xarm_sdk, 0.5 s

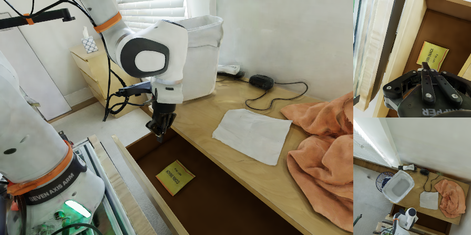R 277 16 22, -31 6 -95, 91 32 -28, 0. Camera 120 -385 423, 40 68 -61, 79 -60 -15
arm.set_servo_cartesian([277.5, 15.7, 21.7, -163.6, -8.8, 106.9])
arm.set_gripper_position(4)

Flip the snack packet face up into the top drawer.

arm.set_servo_cartesian([258.4, 14.8, -37.6, -162.4, -3.3, 99.4])
arm.set_gripper_position(5)
